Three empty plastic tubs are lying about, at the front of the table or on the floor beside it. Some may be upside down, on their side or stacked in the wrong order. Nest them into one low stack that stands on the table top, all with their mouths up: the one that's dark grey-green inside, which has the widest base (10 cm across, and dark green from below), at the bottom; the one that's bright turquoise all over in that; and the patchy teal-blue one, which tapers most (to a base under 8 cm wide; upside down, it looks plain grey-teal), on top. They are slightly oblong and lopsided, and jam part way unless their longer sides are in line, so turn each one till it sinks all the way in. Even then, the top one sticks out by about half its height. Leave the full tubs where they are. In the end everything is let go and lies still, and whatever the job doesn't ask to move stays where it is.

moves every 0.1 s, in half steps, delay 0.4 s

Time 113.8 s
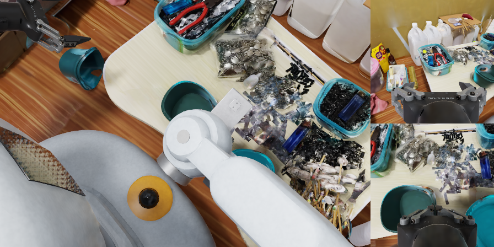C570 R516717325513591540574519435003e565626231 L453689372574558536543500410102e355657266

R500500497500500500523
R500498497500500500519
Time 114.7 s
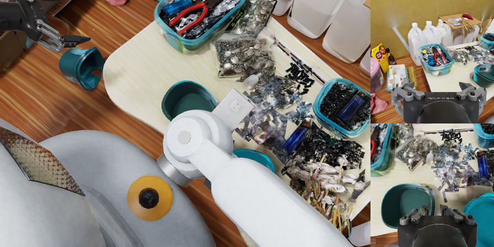C570 R517714323512591539574518435025e566624229 L453689372574558536543500410102e355657266

R565516424524480471512
R553518410524480468500
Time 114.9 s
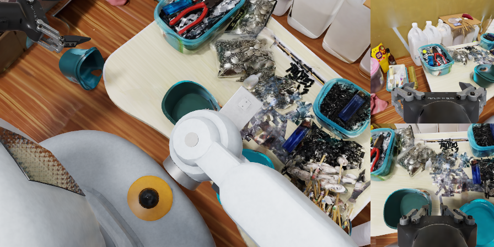C570 R521707322514589542576518437025e567620223 L453689372574558536543500410102e355657266

R539518400526482469500
R532522393524482471500
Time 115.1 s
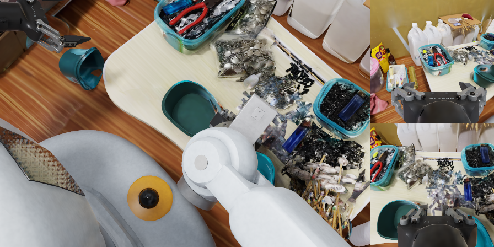C570 R533702320523580556583515446038e566617209 L453689372574558536543500410102e355657266

R513524392518486475500e442480389
R503524397513490480500e449484414
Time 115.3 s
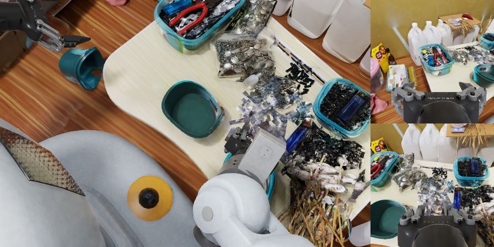C570 R538702315526572564587511452041e564616198 L453689372574558536543500410102e355657266

R493518422511494488500
R496518439505498491500
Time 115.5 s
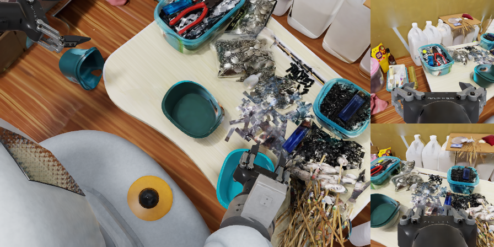C570 R542702307529560575592504461041e559614184 L453689372574558536543500410102e355657266

R498510470
R502510486
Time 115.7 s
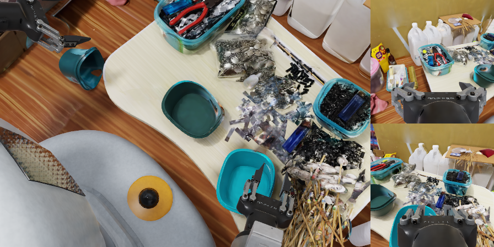C570 R543703297530551581594498466041e554611174 L453689372574558536543500410102e355657266

hold
hold
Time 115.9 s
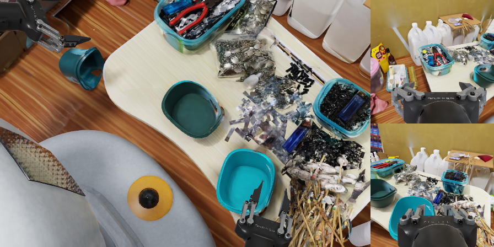C570 R543704290530546583595495468041e551610169 L453689372574558536543500410102e355657266

hold
R505518510
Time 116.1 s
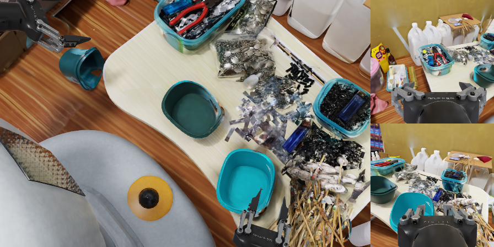C570 R542705287531546584595495468041e550610168 L453689372574558536543500410102e355657266

R506538520500498500500
R505546527 Le468474514
R508546527499496499500 Le457464520
R505532521499498499483 L497506494
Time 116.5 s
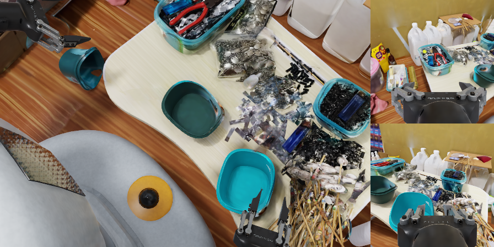C570 R543706288531546583595494468041e551610169 L453689372574558536543500410102e355657266

R503520514500500500483
R500508508500500500463 Le474476514
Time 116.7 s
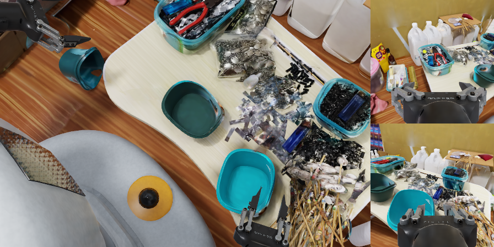C570 R543710290530546584595495469041e553613172 L453689372574557536544500410102e354656266

R503502503500500500472 Le472474515
R503498503500500500484 L500504497
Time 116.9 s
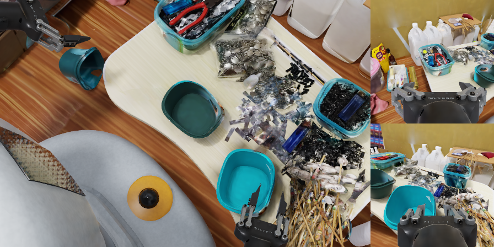C570 R544714292530546584595494470039e554616175 L452689372574558536543500410102e351653268

hold
hold
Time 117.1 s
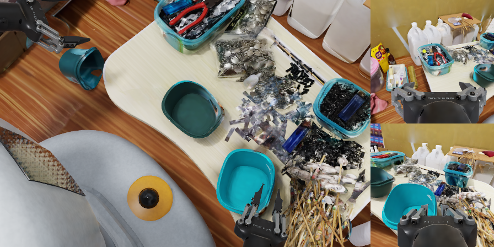C570 R544716293529546584595494470016e555618177 L453689372574557536544500410102e349652268

hold
R499462504500498500498 L489530509499506510500
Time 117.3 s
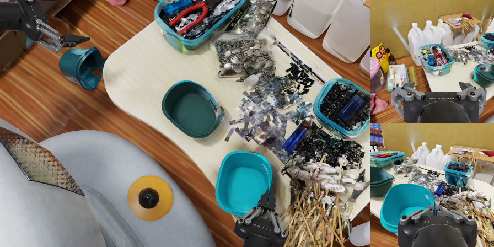C570 R544716293529546584595494470003e555618177 L452689372574558535543500410102e348651269

R499426507500496500498 L478560518499514518500
R476406546503474500498e477458454 L464594527497520527500
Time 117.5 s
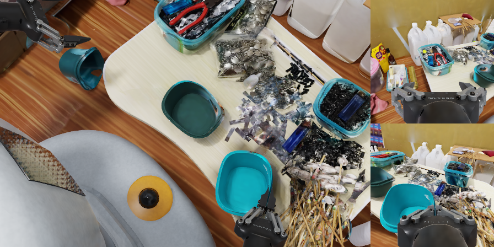C570 R544716293529546584595494470003e555618177 L452689372574558536543500410102e348651269

R455406581504454498498e485470472 L459612533497524533500e453466621
R455420598506448497498 L456618536498526534500e459462632
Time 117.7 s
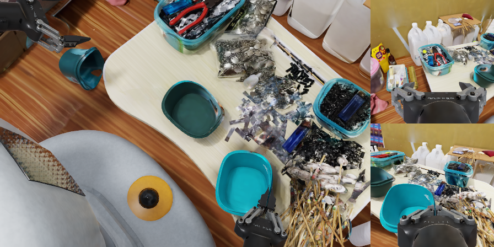C570 R544715293529548583595494470003e554616175 L452691372573559534542501409102e346650272

R451438602504444498498 L453620533497526535500
R451456605504442498498 L453622530496526534500
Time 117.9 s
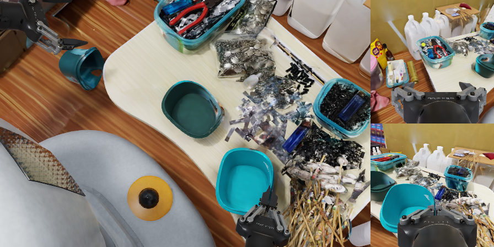C570 R542709294524548584597494475003e553613173 L449697374570564530536504407102e343648278

R454462605506442497498 L456618533496526534500
R456474603503442497498e543536600 L455620534497526535500
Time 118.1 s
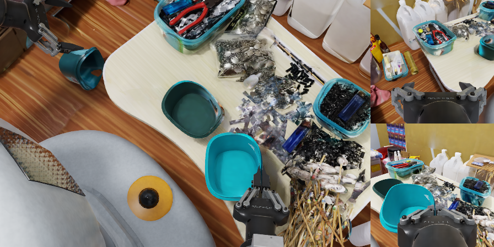C570 R536701303508548587600495494003e552611171 L445708377565572523527507404102e339645290

R454480605503442497498e540542619 L456618536498526534500
R461496598504450498498 L455618534497526535500
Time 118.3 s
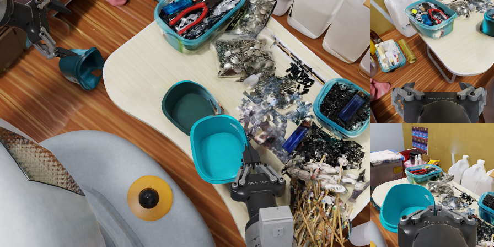C570 R528695315483547587598496521003e557611178 L440724381555582515513509401102e337642306

R465512585503456497498 L455618534497526535500
R478516562501468499498 L460602534498522531500
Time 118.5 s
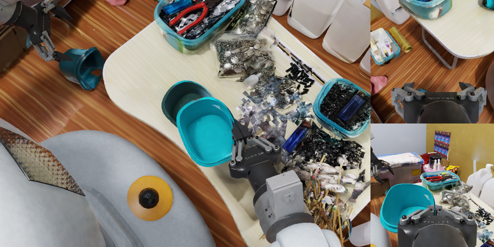C570 R523694322469547583593496537003e560613185 L436733384548587511505509401102e338641315

R488512549501478499498 L464592527497518527500
R498508526501490499498e498518534 L477566522498514520500
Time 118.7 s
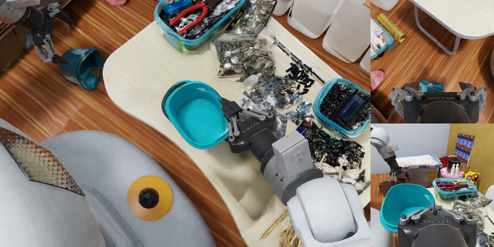C570 R518692332452546575583496556003e564617197 L431745387537593506494508401102e341640327

R502502510e497512506 L485546519499510513500
L495522509500504506500
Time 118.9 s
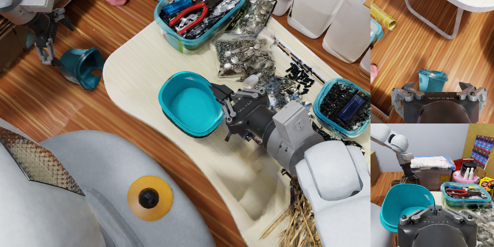C570 R513694339441546567573495568003e566620209 L427756390526597502484506401102e346641336

L499508504
hold
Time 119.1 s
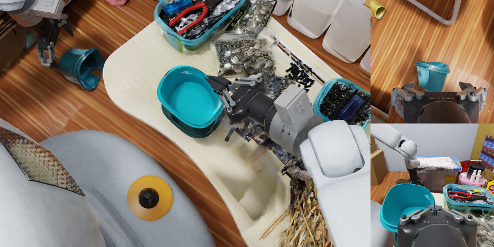C570 R512695344437546562568494573003e566622216 L423766393515599499476503403102e352645342

hold
hold
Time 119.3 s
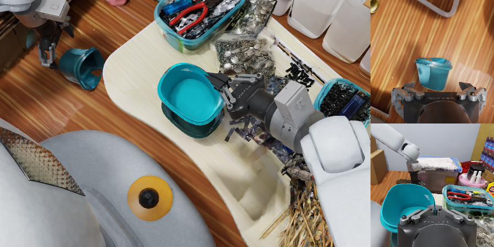C570 R513695344437546563568494573003e566623216 L422769394512599499474502403102e354647343

hold
hold
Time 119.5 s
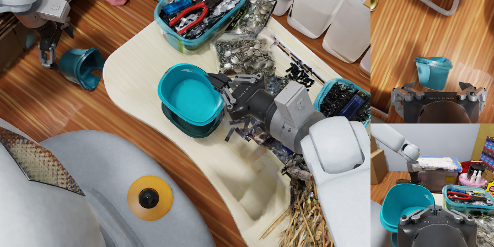C570 R513695344437546563568494573003e566623216 L422769394512599499474502403102e355647343

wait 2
R504518496499508499498
R508538491498518496498
R500550489497512497498
R490554493
R496546504
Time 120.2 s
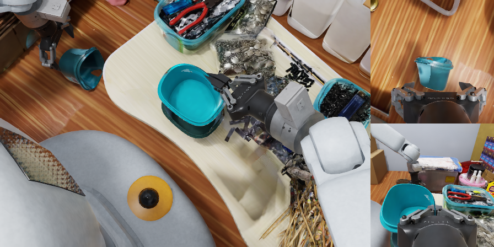C570 R514696345439546565570493571003e566623215 L422769394513599499474502403102e355647343

R500542503
R499538501e490528507
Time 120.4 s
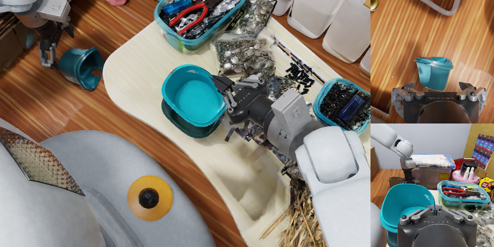C570 R515699344443547567574493567003e566624214 L422769394513599499474502403102e355647343

R499536501e490528507
R497518503
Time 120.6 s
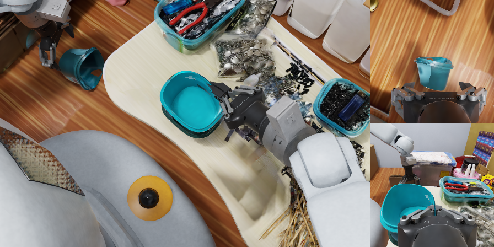C570 R514704343443547567574493567003e565626214 L422769394513599499474502403102e355647343

R497506503
hold
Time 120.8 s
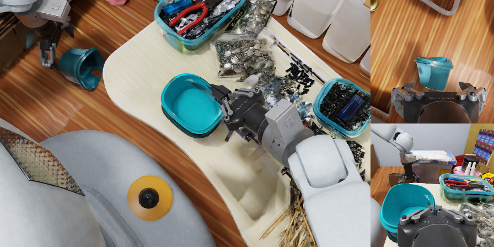C570 R514708344443548567574493567003e564628216 L422769394513599499474503403102e355647343

hold
hold
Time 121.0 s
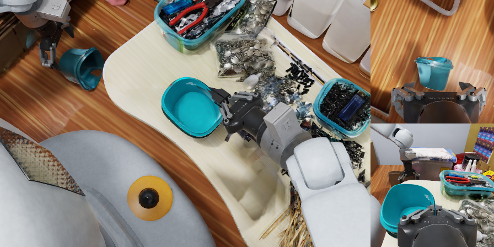C570 R514711344443548567574494567003e564630216 L422769394513599499474502403102e355647343

hold
hold
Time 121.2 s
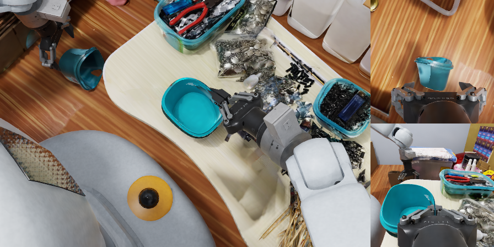C570 R514711344443548567574494567003e563631216 L422769394513599499474503403102e355647343

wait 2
R500498500500500500524 L503524503494500497500
R503498500500500500524 L507550507490500496500
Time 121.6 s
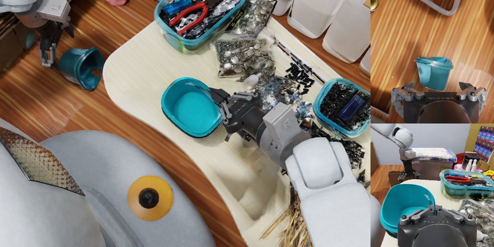C570 R514711344443548567574494567003e563631216 L422769394513599499474503403102e355647343

R504496498500500500519 L503562511489498498500
R504494498500500500506 L502562513487498496500
R518468489 L503560508491498497500
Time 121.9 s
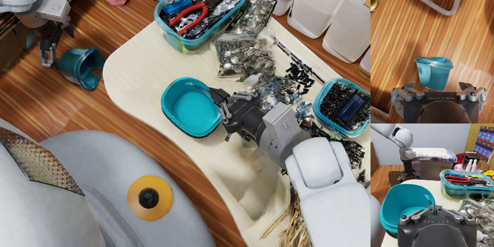C570 R514711344443548567574494567005e563631216 L422770394513599498474502403102e356648343

R529442481 L502562504
R529418475504496498500 L503544497
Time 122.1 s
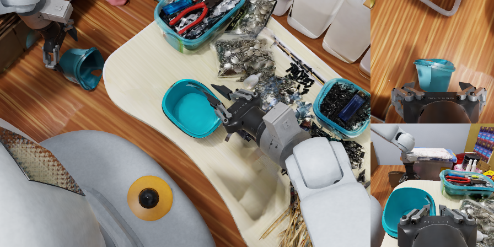C570 R514711344443548567574494567022e563631216 L423776395515599494474499404102e360652344

R515406473510492498500 L500526497
R483398465523484499517e494484442 L497508503500500503460
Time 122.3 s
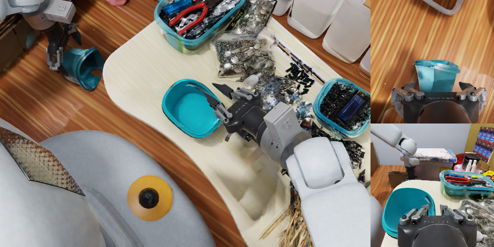C570 R514710343443547567574494567025e564630215 L424782396517598491474495404102e365656344

R457396458534476499517e488498442 L500502500499500501460
R440412450540472501512 L501464501500500500460
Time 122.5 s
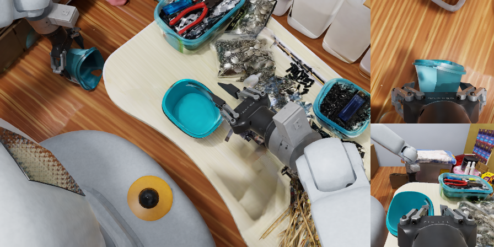C570 R517704341442547567573494568025e565627212 L425788395517598490474494404102e369659344

R436426446541470500500 L500430500500500500460
R442456448535472500500 L508394500501502496460
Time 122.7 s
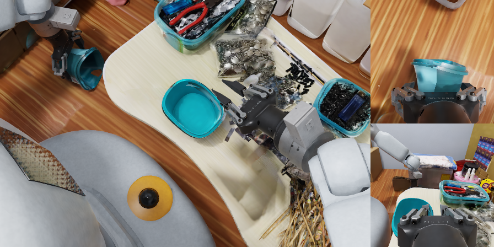C570 R518694338440544567570489571028e565623207 L425790395516598490475494403097e370661344

R446476455533476500500 L519378491500504494460
R462500467523482499500e484536491 L525370485498506493490
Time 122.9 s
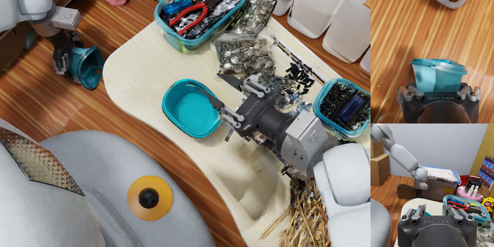C570 R513683334433535566563479575040e564623202 L425789395516598489475493403088e370660344

R477512478516488501500e484540493 L528368485500506492490
R491508492509496503500 L524370486500506492490
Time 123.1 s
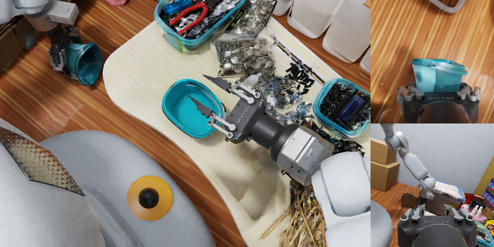C570 R506676329426525563554467577042e563624199 L425781395516598489475493403088e365656345

R497508497 L523370484500506492490
L522370485500506494490
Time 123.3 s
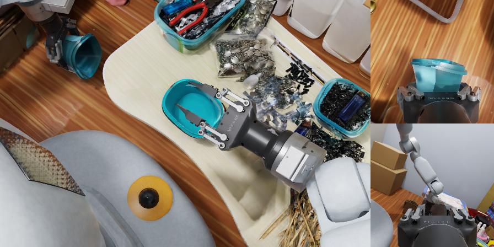C570 R501674324421519558547458577042e562626198 L427768394518598488474493404088e359649346

L523370484500506494490
Re491518492 L525370485501506493490e473446497
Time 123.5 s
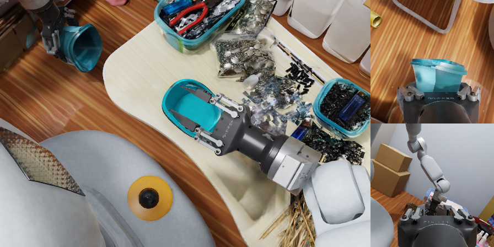C570 R499675323419515556545454577042e561629197 L429755393521597488473493404088e354642347

Re488520492 L523370484501506493490e477458489
L537374477500508489490
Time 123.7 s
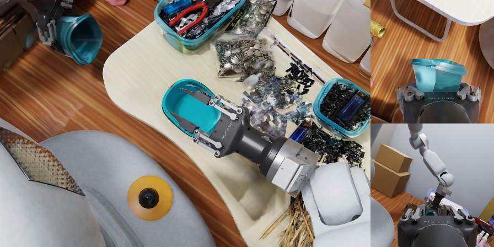C570 R499676323419515556545454577042e560630197 L432739391523596486471493404088e349633348

L549380471498510485490
L569402455495512479490
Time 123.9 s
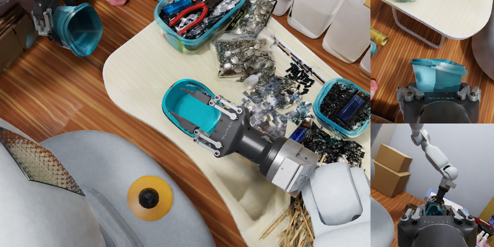C570 R499676323419515556545454577042e560630197 L434729390525596486470494405088e347628348

L587420445496512475490e500490506
Re488520492 L598446433495516470490e505488513
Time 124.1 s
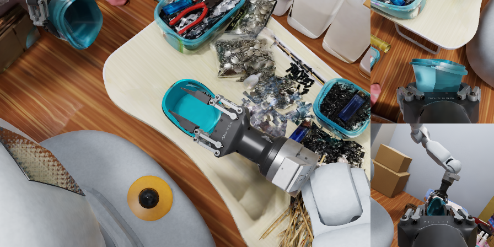C570 R499675323419515557545454576042e559632197 L436716387527595485468494405088e345624347

Re487522491 L601466430495520470490
L602480423493518469490
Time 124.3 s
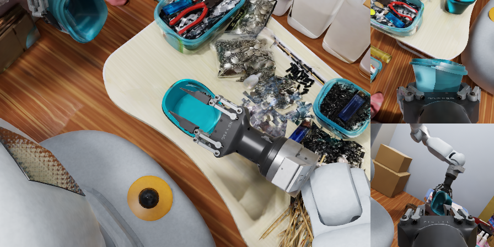C570 R499676323419515557545454577042e559632196 L444702383534592481463495407088e344624346

L605480423493518469490
L605480420490520469490
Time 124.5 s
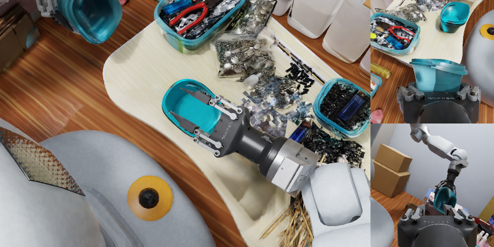C570 R499676323419515556545454577042e559632196 L452697378541589479460497408088e344623346

L602480423493520469490
Re490518493 L591482432493516472490
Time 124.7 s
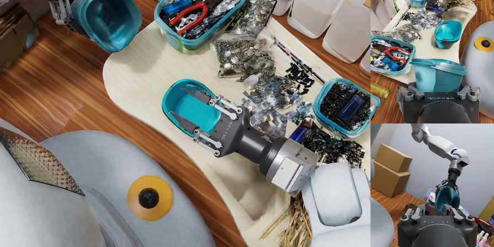C570 R499676323419515557545454577042e558634196 L463694371550583474454500411088e345623348

Re487520493 L583482435493514475490
L562486457495510482490
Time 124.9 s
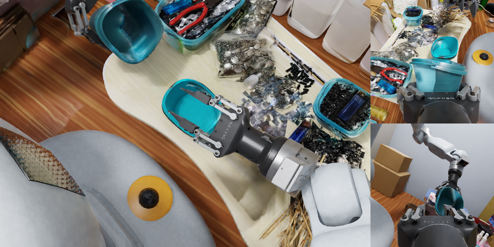C570 R499676323419515557545454577042e558634196 L474692363558575468449503414088e348625351

L544490470497508486490
L522496488500504494490
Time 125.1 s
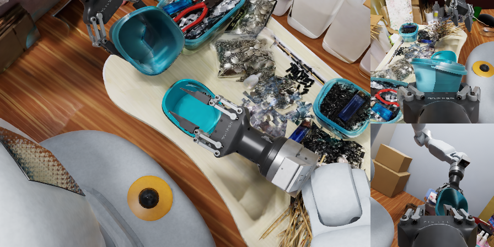C570 R499676323419515556545454577042e557635195 L484690356563568463444507417088e351629353

L505498494
hold
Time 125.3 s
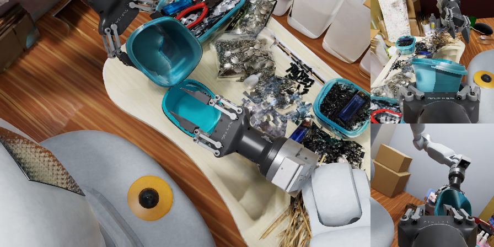C570 R499676323419515556545454577042e556636195 L492689350567562459441510420088e355636353

hold
hold
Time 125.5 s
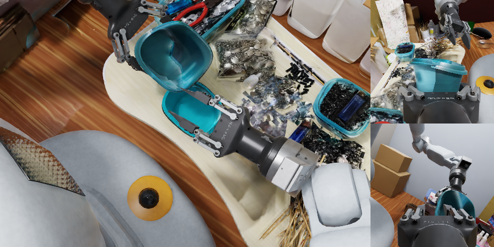C570 R499676323419515557545454577042e556636195 L496688347568559456440512421088e358639353

hold
R488514519497502497500
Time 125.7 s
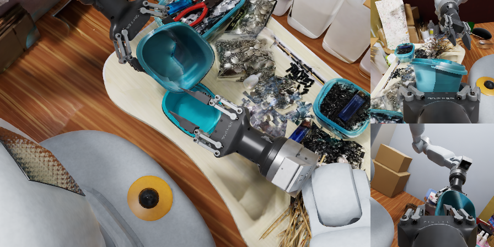C570 R499676323419515557545454577042e556637195 L496688347568559457440512421088e358640353

R474528539496506496500
R465530547496506499500
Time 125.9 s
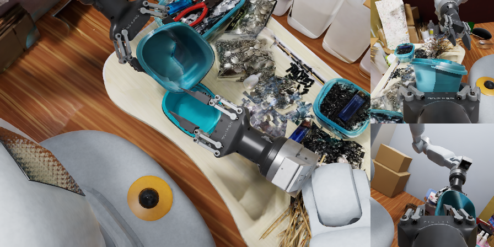C570 R499676323419515557545454577042e556637195 L496688347568559456440512421088e358640353

R463534542494504497500
R477526531496502499482e485536522
